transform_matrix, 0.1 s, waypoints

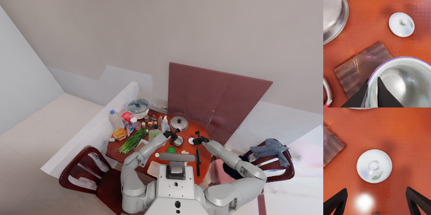R 618 -292 109, 53 22 -82, 38 -92 -1, 80. L 638 -69 120, 32 -55 -77, -81 -58 7, 10. Camera -97 57 1383, 69 4 -72, 6 -100 -1
right matrix: 0.761 0.381 0.525 0.618 0.310 -0.925 0.222 -0.292 0.570 -0.006 -0.821 0.109; gripper: 0.080
left matrix: 0.482 -0.814 0.324 0.638 -0.602 -0.576 -0.553 -0.069 0.637 0.072 -0.768 0.120; gripper: 0.010

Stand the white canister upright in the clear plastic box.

right matrix: 0.759 0.383 0.527 0.618 0.306 -0.923 0.231 -0.292 0.575 -0.014 -0.818 0.110; gripper: 0.081
left matrix: 0.470 -0.820 0.327 0.639 -0.593 -0.568 -0.571 -0.073 0.654 0.074 -0.753 0.128; gripper: 0.000
